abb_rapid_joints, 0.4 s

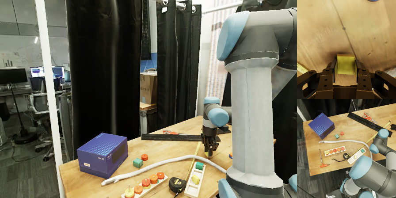R joints -232 -72 123 -141 -90 69, 400 -291 32, -1 0 -100, -86 51 1, 28. Camera 53 473 536, 71 -66 -25, -69 -73 -3
MoveAbsJ [-231.7,-72.0,123.1,-140.5,-89.9,68.6], vmax, fine, tool0;
g_MoveTo 27.8;

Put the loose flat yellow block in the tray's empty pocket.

MoveAbsJ [-231.7,-76.8,121.1,-134.0,-89.9,68.6], vmax, fine, tool0;
g_MoveTo 0.4;
